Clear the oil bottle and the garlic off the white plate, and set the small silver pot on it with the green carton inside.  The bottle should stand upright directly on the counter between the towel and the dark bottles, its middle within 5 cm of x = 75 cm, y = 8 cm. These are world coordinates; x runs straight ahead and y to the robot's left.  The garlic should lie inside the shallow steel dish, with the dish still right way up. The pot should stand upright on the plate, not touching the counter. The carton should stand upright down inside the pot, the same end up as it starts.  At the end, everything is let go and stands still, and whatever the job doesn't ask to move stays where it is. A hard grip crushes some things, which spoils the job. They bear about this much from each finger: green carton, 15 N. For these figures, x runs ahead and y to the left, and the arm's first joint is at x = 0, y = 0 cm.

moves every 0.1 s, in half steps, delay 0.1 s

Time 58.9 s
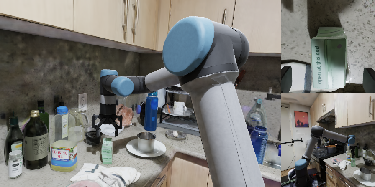C510 R466591446500600501600500508072

R503564504
R504544502
R504530502
R504520500
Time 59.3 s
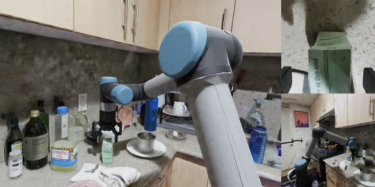C510 R465598447499600501600501508072

R504516500
R504514500
R504512500
R504508502
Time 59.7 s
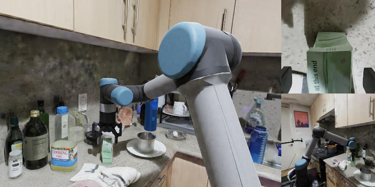C510 R466600447500600501600500507072

R502504501
hold
hold
hold
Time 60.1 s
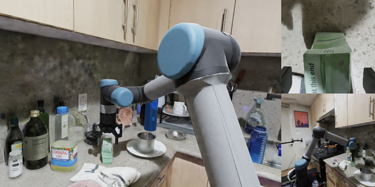C510 R466601447500600500600500507072

hold
R498498499500500500464
R498498499500500500464
R498498499500500500464
hold
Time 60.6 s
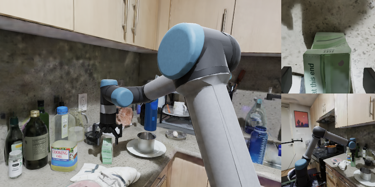C510 R466601447500600500600500507066

R500498500500500500477
R500498500500500500491
hold
hold
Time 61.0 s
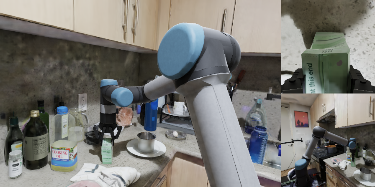C510 R466601447500600500600500507036

R500482500
R500466500
R501434503
R504406505
R523378516
R542360528
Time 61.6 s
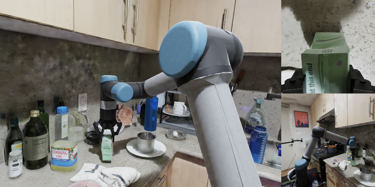C510 R466595447500600500600500507036

R575368550
R605384568
R629416585
R647444594
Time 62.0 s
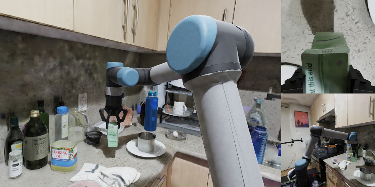C510 R474580452500600500600500507036

R655468601
R660482603
R653490600
R647494594
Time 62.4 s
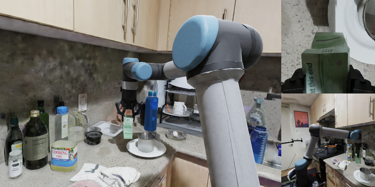C510 R491575464500600500600500507036

R630494583
R615496573
R593498559
R576500548
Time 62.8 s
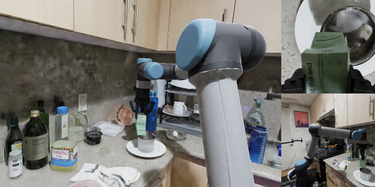C510 R507574474500600500600500507036

R552502534
R534502522
R519502512
R511502506
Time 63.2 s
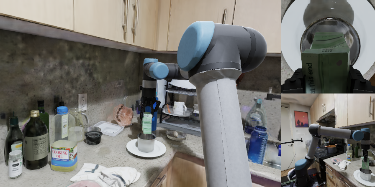C510 R514574479500600500600500507036

R505502503
hold
hold
hold
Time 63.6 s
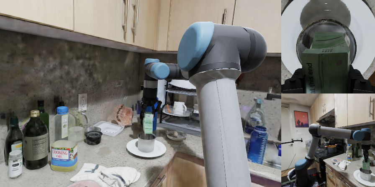C510 R516574480500600500600500507036

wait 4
R495518497
R493534496
R495564497
R496590498
R498604499
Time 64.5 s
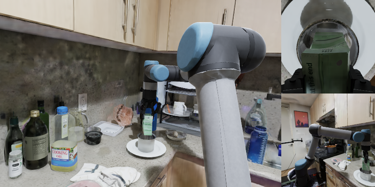C510 R515578480500600500600500507036

R498610499
R499602497
R499592497
R501574498
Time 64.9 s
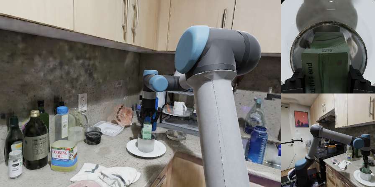C510 R515590480500600500600500507036

R501560498
R501540498
R501526498
R501516498
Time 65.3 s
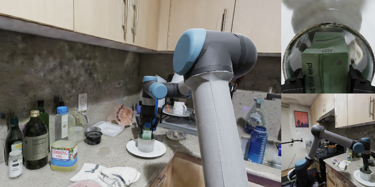C510 R515597479500600500600500507036

R500510500
R500506500
hold
hold
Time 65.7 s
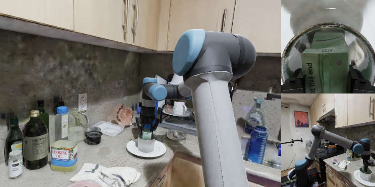C510 R515599479500600500600500507036

hold
hold
R500496500500500500522
R500496500500500500522
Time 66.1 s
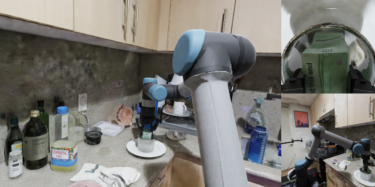C510 R515599479500600500600500507036

R500496500500500500522
R500496500500500500522
R500480500500500500510
R499462502
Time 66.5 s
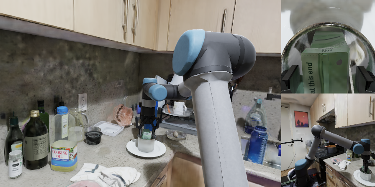C510 R515599479500600500600500507058

R499428502
R499400502
R500382500
R500376500
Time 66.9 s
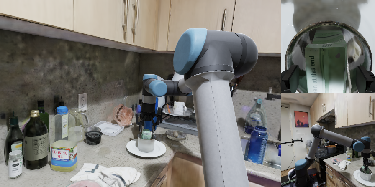C510 R515592479500600499600500507058

R500388500
R500402500
R500430500
R500454500
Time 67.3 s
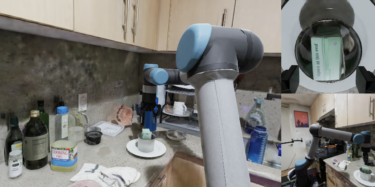C510 R515580479500600499600500507058

R500472500
R500482500
R500490500
R500496500
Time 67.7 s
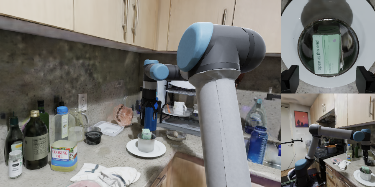C510 R515575479500600499600500507058

hold
hold
R500504500
R500504500
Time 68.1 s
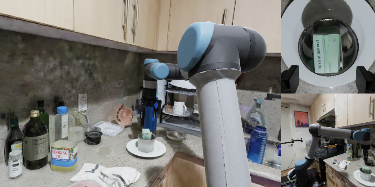C510 R515574479500600500600500507058

R500504500
R500504500
R500504500
hold
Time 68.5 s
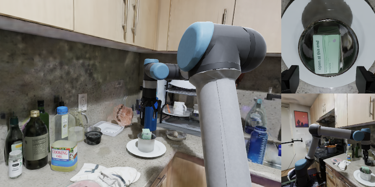C510 R515574479500600500600500507058

hold
hold
hold
hold
